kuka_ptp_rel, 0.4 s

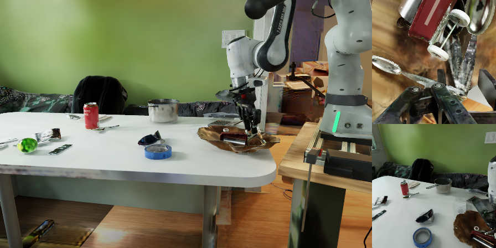R joints 25 7 2 -160 -8 155 163, 288 136 62, -16 -14 -98, 77 -64 -3, 43. Camera -30 1141 352, 51 -83 -25, -85 -52 0

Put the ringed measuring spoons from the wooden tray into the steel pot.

PTP_REL {A1 -0.20, A2 -0.49, A3 0.17, A4 -0.43, A5 -0.10, A6 0.47, A7 0.09}
GRIP(42.3)
